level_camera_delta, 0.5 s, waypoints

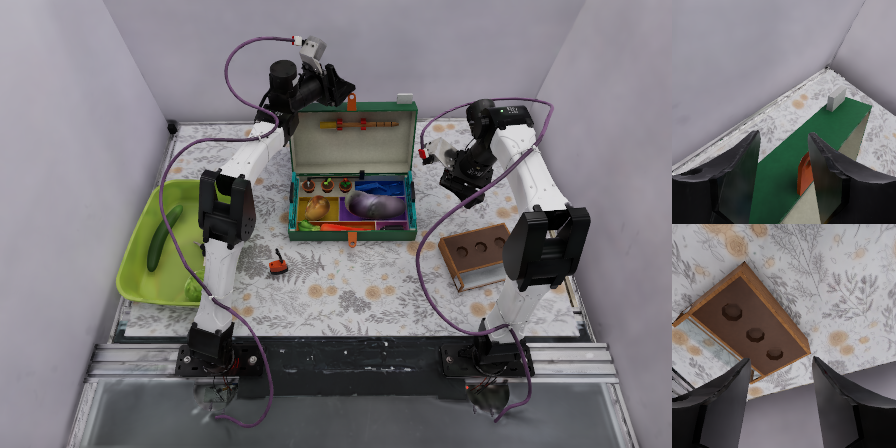R 288 785 548, -19 98 11, 35 -4 94, 48. L 5 689 826, 74 2 67, 65 -25 -72, 40. Camera 972, -2 86 52, 100 3 0

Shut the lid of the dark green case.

R508497506505503504501 L512495504501499494501
